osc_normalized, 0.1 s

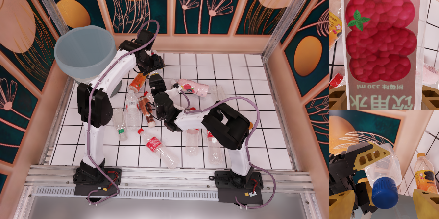R 396 55 187, 98 17 -3, 1 -19 -98, 66. L 466 67 179, 38 -30 -87, 18 -90 39, 51. Camera -154 1 903, 48 2 -87, 3 -100 -1

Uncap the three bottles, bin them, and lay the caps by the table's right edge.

[0.000, 0.002, -0.001, 0.000, 0.000, 0.000, -0.35, 0.000, 0.000, 0.000, 0.000, 0.000, 0.000, 0.04]
